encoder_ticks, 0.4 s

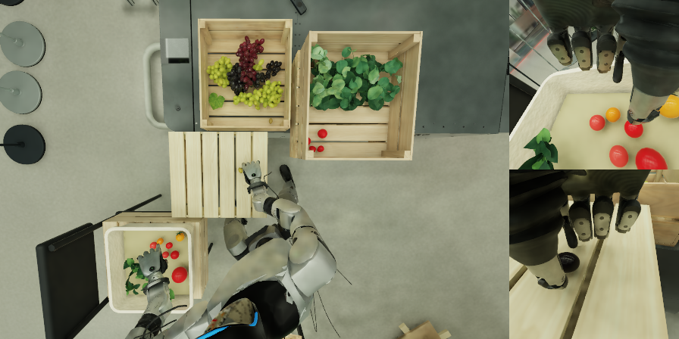R joints -24 -4 55 50 -16 34 -34, 193 -89 124, 8 41 -91, 91 -41 -10, 43, tips -18 64 142, -18 125 146, -20 81 88, -31 82 80, -48 89 77. L joints -12 97 -79 -13 19 32 34, 123 351 271, -13 18 -97, 99 -7 -15, 45, tips 4 64 143, 3 125 144, 11 84 89, 24 88 82, 39 94 78. Camera 252 -172 987, -8 6 -99, -56 -83 0
1775,2003,2674,2612,1871,2440,1665,43,-18,64,142,-18,125,146,-20,81,88,-31,82,80,-48,89,77,1907,3148,1146,1896,2268,2417,2440,45,4,64,143,3,125,144,11,84,89,24,88,82,39,94,78

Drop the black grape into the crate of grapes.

1761,2022,2665,2677,1878,2400,1655,0,-22,76,139,-22,111,143,-20,81,88,-31,82,80,-48,89,77,1907,3148,1146,1896,2268,2417,2440,49,4,64,143,3,124,144,11,84,89,24,88,82,39,94,78
